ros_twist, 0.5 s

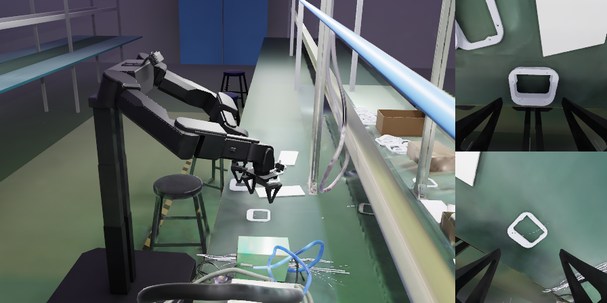R 525 -243 85, 0 0 -100, 71 -70 0, 99. L 427 17 50, -2 3 -100, 1 -100 -3, 99. Camera 560 -1766 809, -10 93 -34, 99 10 0

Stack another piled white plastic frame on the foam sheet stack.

right_twist: {linear: {x: 0.000, y: 0.000, z: 0.000}, angular: {x: 0.00, y: 0.00, z: 0.00}}
right_gripper: {position: 0.100}
left_twist: {linear: {x: 0.062, y: 0.101, z: 0.018}, angular: {x: -0.07, y: 0.02, z: 0.45}}
left_gripper: {position: 0.100}
